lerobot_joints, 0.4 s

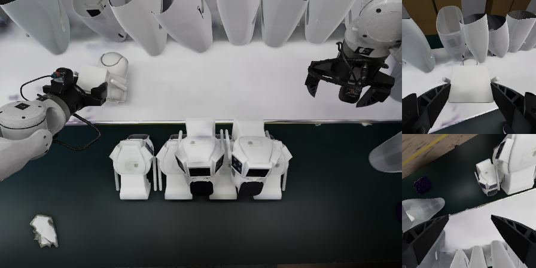R joints 38 -50 -53 -82 19 -45 76, 450 -303 284, -10 -12 -99, 33 93 -14, 90. L joints -1 -21 33 -100 -96 4 16, 548 293 163, 77 -18 -61, -23 -97 0, 78. Camera 156 -1 851, 34 0 -94, 0 -100 0
{"right_j1.pos": 38.2, "right_j2.pos": -49.6, "right_j3.pos": -53.2, "right_j4.pos": -82.5, "right_j5.pos": 19.1, "right_j6.pos": -45.0, "right_j7.pos": 76.0, "right_grip.pos": 100, "left_j1.pos": -1.4, "left_j2.pos": -21.4, "left_j3.pos": 32.6, "left_j4.pos": -100.3, "left_j5.pos": -95.8, "left_j6.pos": 4.2, "left_j7.pos": 16.3, "left_grip.pos": 86}

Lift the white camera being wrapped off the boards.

{"right_j1.pos": 38.2, "right_j2.pos": -49.6, "right_j3.pos": -53.2, "right_j4.pos": -82.5, "right_j5.pos": 19.1, "right_j6.pos": -45.0, "right_j7.pos": 76.0, "right_grip.pos": 99, "left_j1.pos": -4.2, "left_j2.pos": -23.8, "left_j3.pos": 31.4, "left_j4.pos": -98.2, "left_j5.pos": -99.6, "left_j6.pos": 12.3, "left_j7.pos": 16.1, "left_grip.pos": 41}
